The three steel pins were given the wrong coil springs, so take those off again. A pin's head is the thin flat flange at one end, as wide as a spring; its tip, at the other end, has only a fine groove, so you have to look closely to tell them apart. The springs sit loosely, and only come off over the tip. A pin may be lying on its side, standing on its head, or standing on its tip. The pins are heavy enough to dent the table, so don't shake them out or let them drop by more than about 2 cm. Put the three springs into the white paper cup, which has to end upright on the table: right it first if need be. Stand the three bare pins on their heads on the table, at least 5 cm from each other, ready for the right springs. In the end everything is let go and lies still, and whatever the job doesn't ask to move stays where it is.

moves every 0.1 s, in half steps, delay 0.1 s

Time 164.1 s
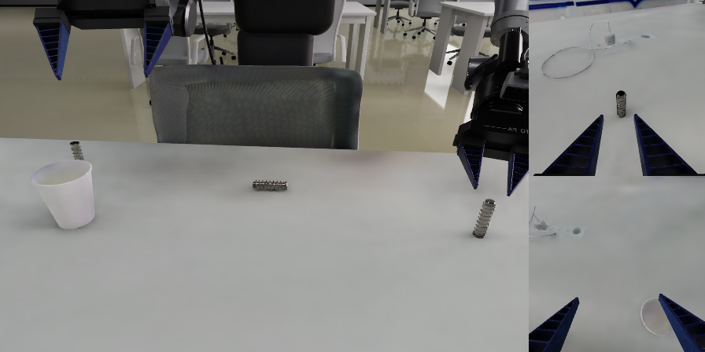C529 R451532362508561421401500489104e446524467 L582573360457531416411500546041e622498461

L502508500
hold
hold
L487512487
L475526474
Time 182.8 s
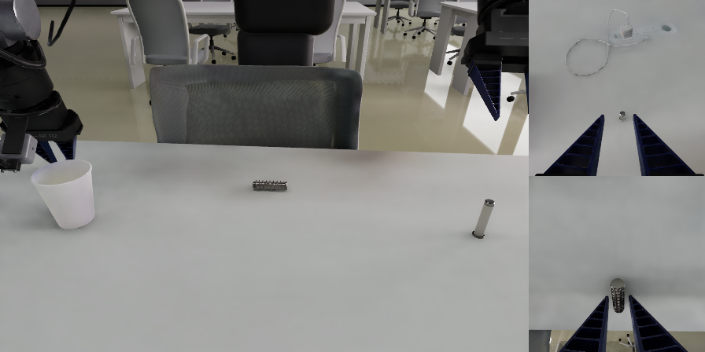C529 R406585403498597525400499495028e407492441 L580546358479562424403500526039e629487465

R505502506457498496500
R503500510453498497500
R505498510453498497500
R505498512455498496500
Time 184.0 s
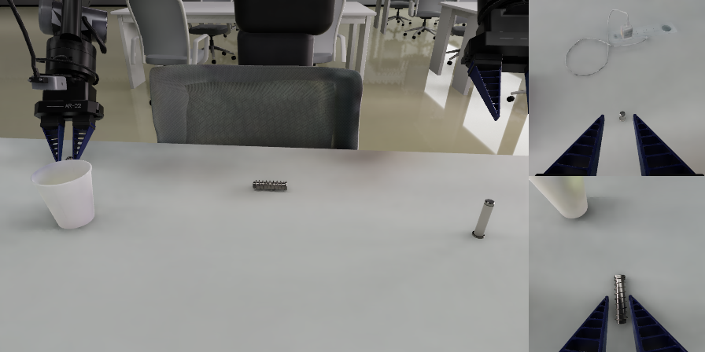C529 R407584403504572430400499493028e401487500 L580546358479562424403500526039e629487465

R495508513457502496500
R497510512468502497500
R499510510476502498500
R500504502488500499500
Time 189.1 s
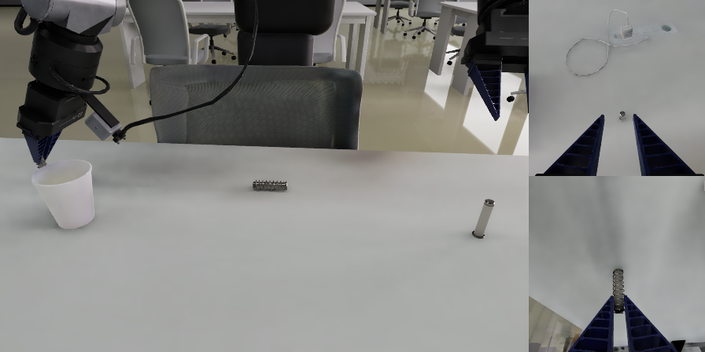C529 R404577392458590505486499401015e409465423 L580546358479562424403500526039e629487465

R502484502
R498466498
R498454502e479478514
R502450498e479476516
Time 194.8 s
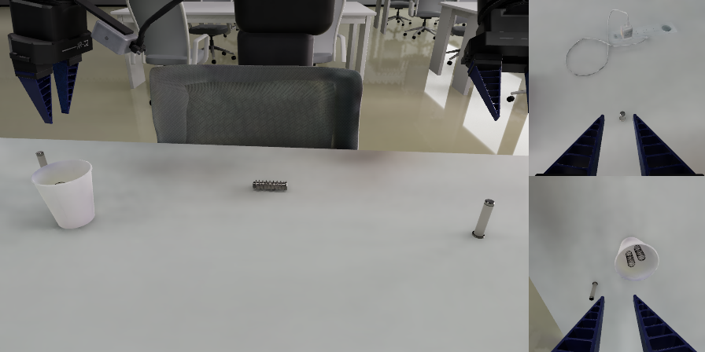C529 R429549374492600500491500400039e409450423 L580546358479562424403500526039e629487465

R533506549497496450500
R543518544497498450500
R566532536497500450500
R575542529497502450500
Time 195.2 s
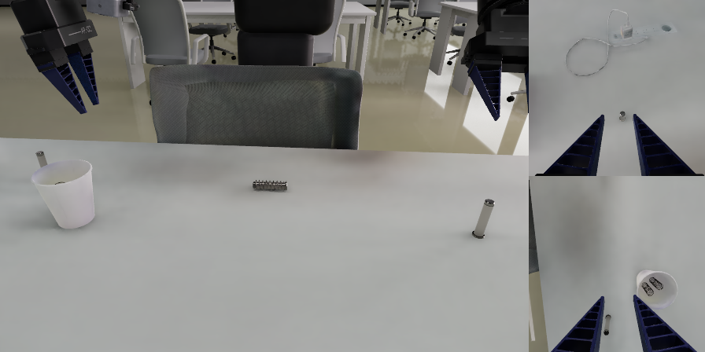C529 R438550383530595498494500400039e398450437 L580546358479562424403500526039e629487465

R592550519497500450500
R600558512499502452500
R607556503499504454500
R604556498498504458500
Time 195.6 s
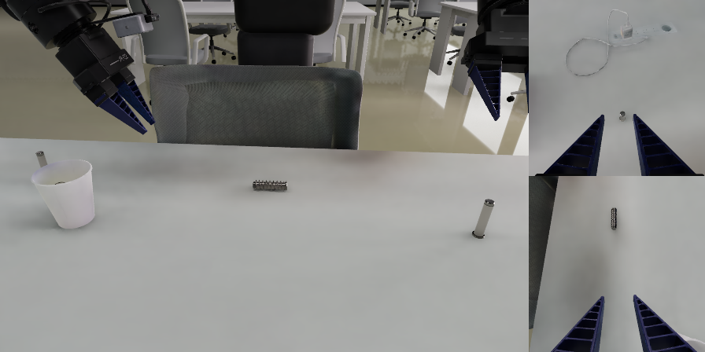C529 R459560387563577496495500400039e397463439 L580546358479562424403500526039e629487465

R606554494498504458500
R608554493498504456500
R588546493498504458500
R568540495500506464500
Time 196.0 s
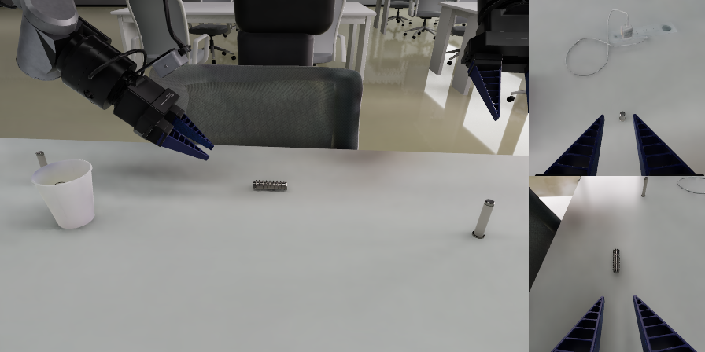C529 R482571386585553494494499400039e405485437 L580546358479562424403500526039e629487465

R542530494500506478500
R528522497501504490500
R512510495
R504504500
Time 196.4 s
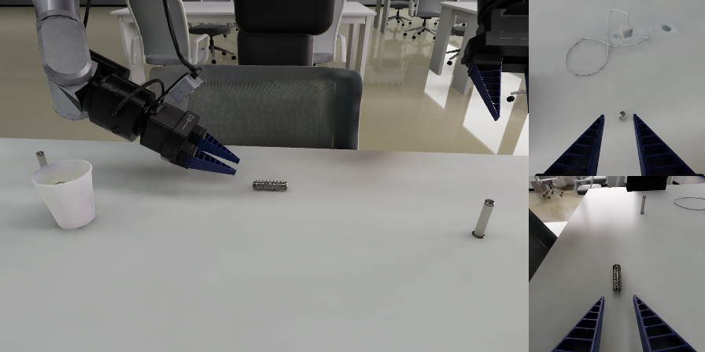C529 R491576386591540492492500400039e414498438 L580546358479562424403500526039e629487465

hold
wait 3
R524518498
R550538495
R550538497
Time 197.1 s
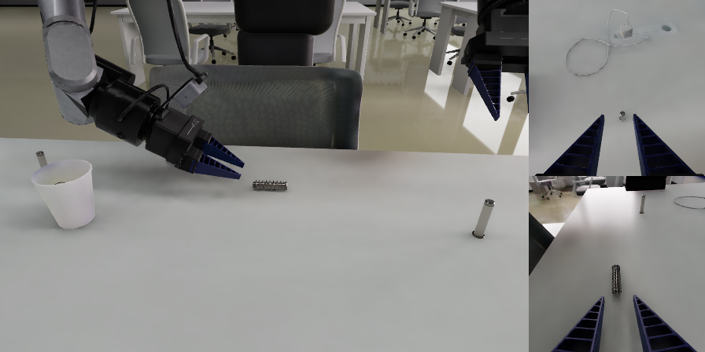C529 R494579386591540492491500400039e417500438 L580546358479562424403500526039e629487465

R534530497
R520522496498500500500
R516514498
R506506497500500500461
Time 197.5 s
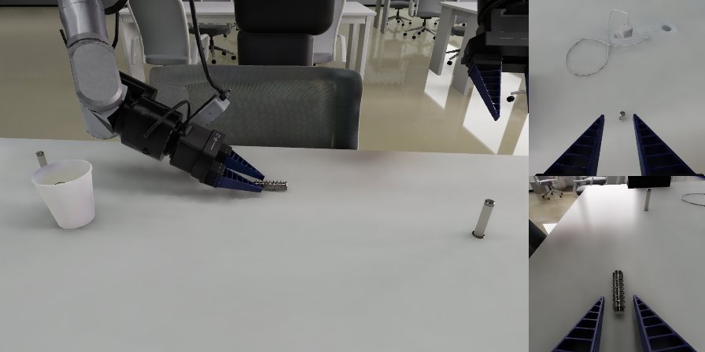C529 R501584385592539492491500400039e424505436 L580546358479562424403500526039e629487465

R502500498500500500461
R500500498500500500476
R500500498500500500485
R500500498500500500485
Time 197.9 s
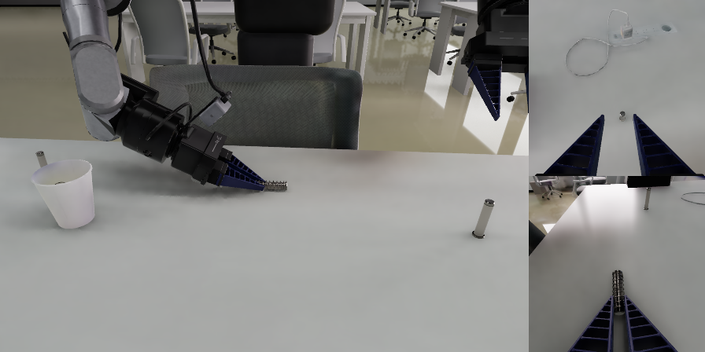C529 R502585385592539492491500400015e425505436 L580546358479562424403500526039e629487465

R500500498500500500485
hold
hold
R485484508496508484490
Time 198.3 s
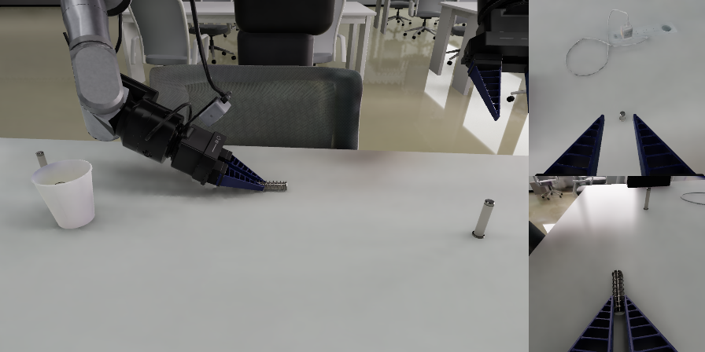C529 R502585385592539492491500400015e425506436 L580546358479562424403500526039e629487465

R468466517495516468490
R429482535500520478490
R403496540501522492490
R396500544502520498490
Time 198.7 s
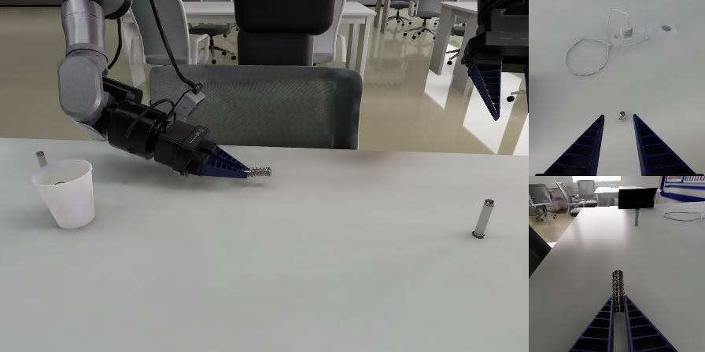C529 R492580389595525481480499402015e420508445 L580546358479562424403500526039e629487465

R402500548502520500490
R421516538506520516490
R443534532511518531490
R482510520513518531490
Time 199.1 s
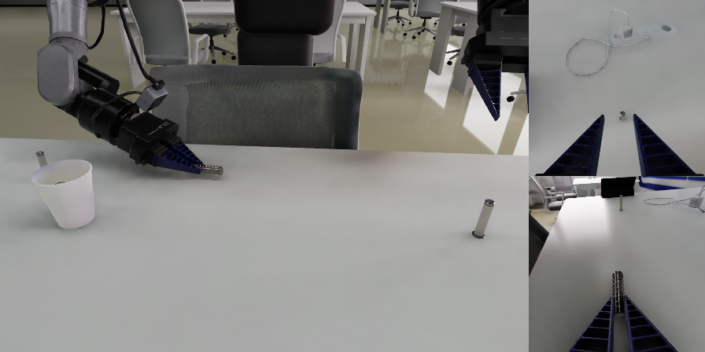C529 R472584397588534467465499406015e407502459 L580546358479562424403500526039e629487465

R506492516513518527490
R516486515515516527490
R517486512517516526490
R519486510517516528490
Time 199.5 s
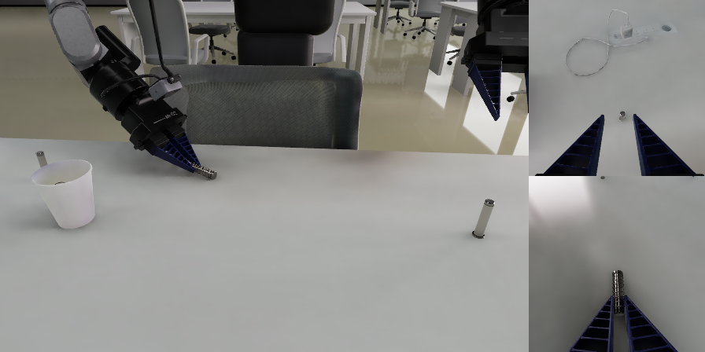C529 R471583398572556460451500413015e398489461 L580546358479562424403500526039e629487465

R519486510517516528490
R519488510519514526490
R517488508519514526490
R517488504521514526490
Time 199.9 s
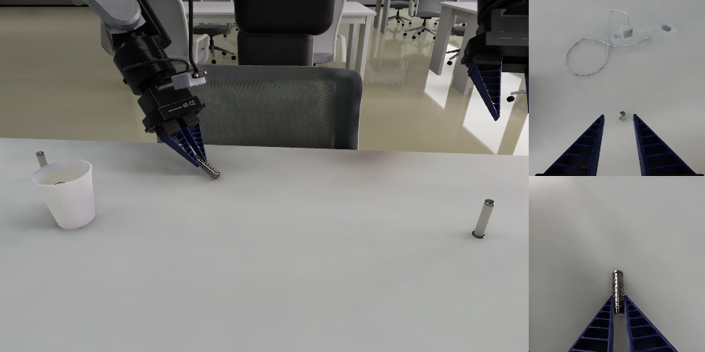C529 R473581398552575459439500421015e398476443 L580546358479562424403500526039e629487465

R518488502522514524490e539480432
R518488498520516524490e541492446
R520488496522518522490
R520488494522516522490
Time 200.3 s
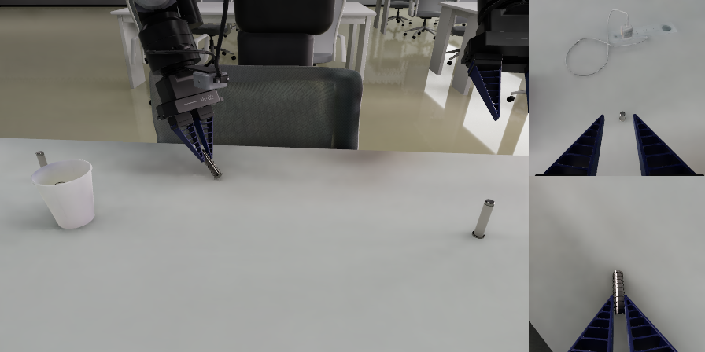C529 R476580399532589468429501430015e407471427 L580546358479562424403500526039e629487465

R513490489522516522490e554500452
R511492489522518522490e551506463
R511492489524520520490
R511492487524518518490
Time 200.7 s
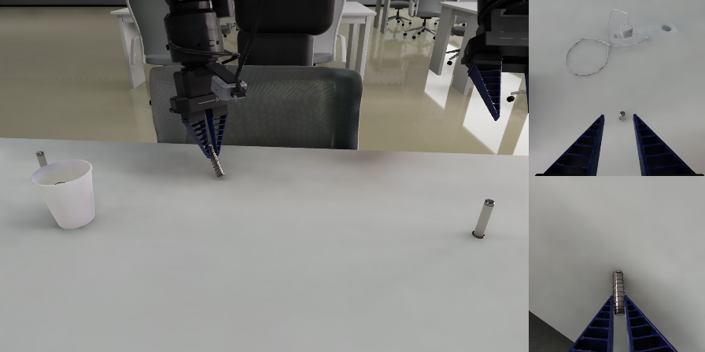C529 R478578399513598483420500440015e419470416 L580546358479562424403500526039e629487465

R508494481524520518490
R508496483526520518490
R508496481526520516490
R506496481528520515490e557526486
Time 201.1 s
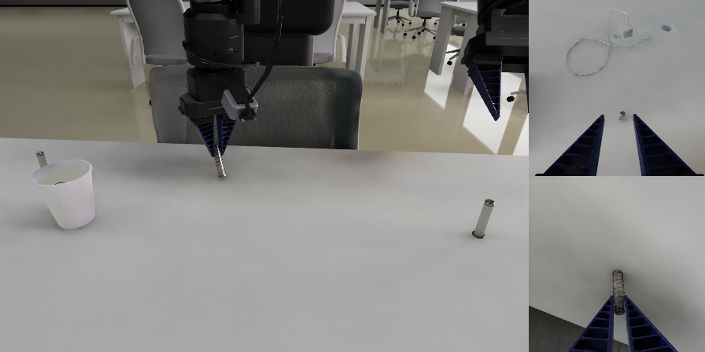C529 R480577398499600503412501452015e432470410 L580546358479562424403500526039e629487465

R506498481528520515490
R507500485529522513490
R505502485529522511490
R503504486523520510490
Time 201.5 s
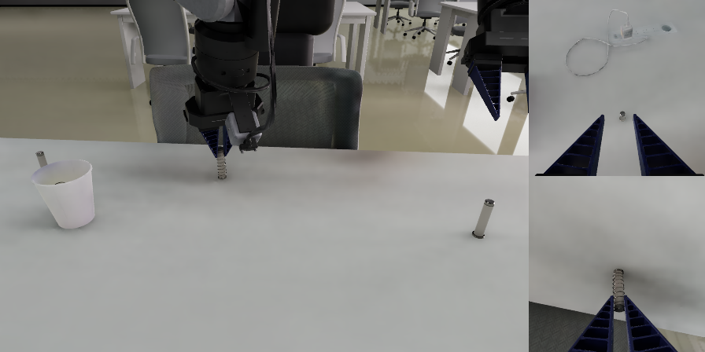C529 R482577396490596526407501463015e446476407 L580546358479562424403500526039e629487465

R501504488519516508490
R499494492510510503490
R498486496
R498468498
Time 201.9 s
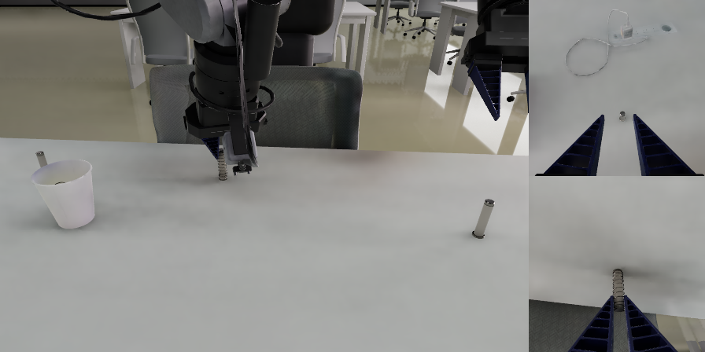C529 R482576394489592538404500472015e457480408 L580546358479562424403500526039e629487465

R502456500
R502452498
R500452500
R500452500
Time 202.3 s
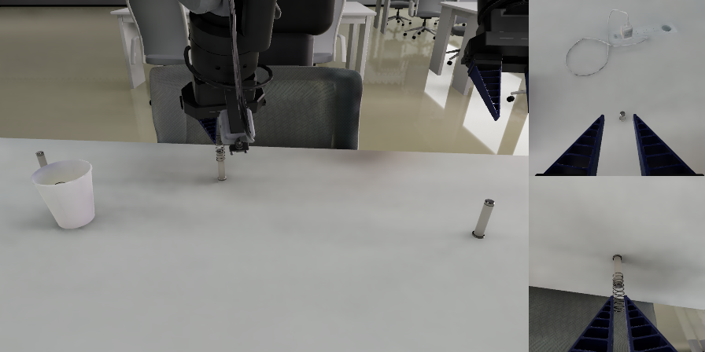C529 R482567394489592538404500472015e453475406 L580546358479562424403500526039e629487465

R500452500
R502472500
R502492498
hold
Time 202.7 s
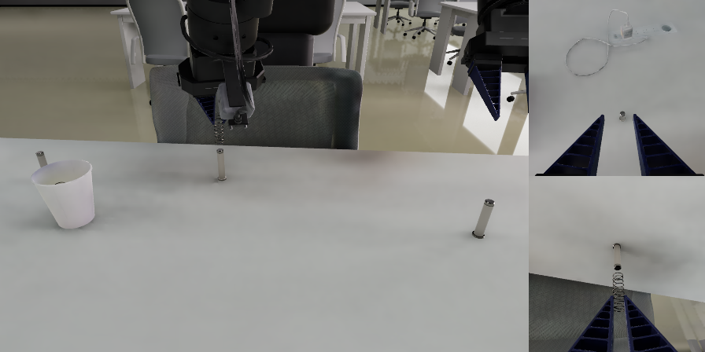C529 R482560394490592538404501472015e449470405 L580546358479562424403500526039e629487465

hold
R481480490496488500490
R460460480494476499490
R426448461492468497490
R403448451490462497490
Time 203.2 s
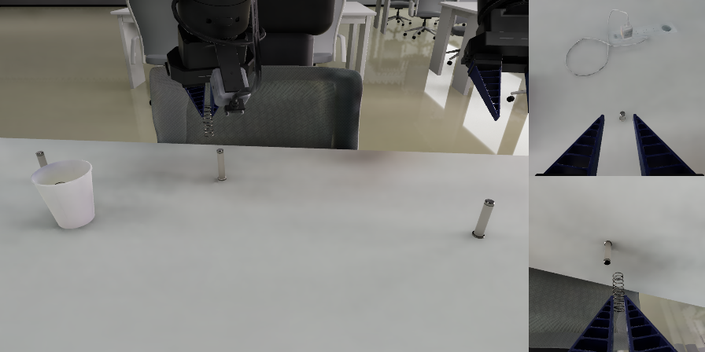C529 R475555391486593534408501460015e445466405 L580546358479562424403500526039e629487465

R390460445490462497490
R390474445494462497490
R386490441496466498490
R387502437496468498490
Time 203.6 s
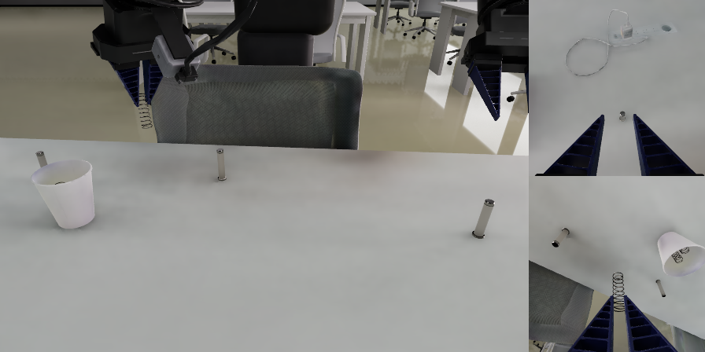C529 R453547379481595523424501435015e434459407 L580546358479562424403500526039e629487465

R400514448498472500490
R413522456498476500490
R441522470500484500490
R456518482500490502490
